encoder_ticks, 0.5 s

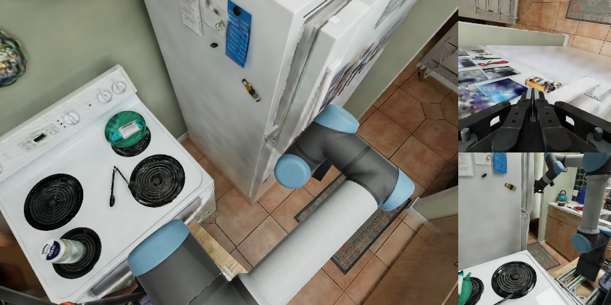R joints -199 -84 81 -315 78 -101, 579 -4 391, 76 -5 -65, -65 3 -76, 1. Camera 139 33 1099, 34 20 -92, 50 -86 0
-217,1091,2969,-1541,2938,904,1

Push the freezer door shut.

-194,1094,2965,-1543,2951,919,0
